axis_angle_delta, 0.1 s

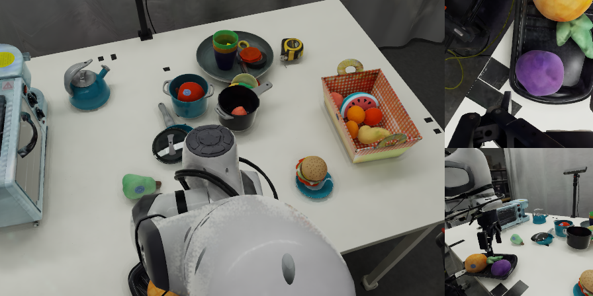R 360 -82 128, -1 0 -100, 81 58 -1, 87. Camera 38 -3 926, 55 -16 -82, -28 -96 0

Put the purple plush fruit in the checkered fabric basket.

position: 0.1 0.0 -0.8; rotation: 0.00 -0.02 1.00 1.3
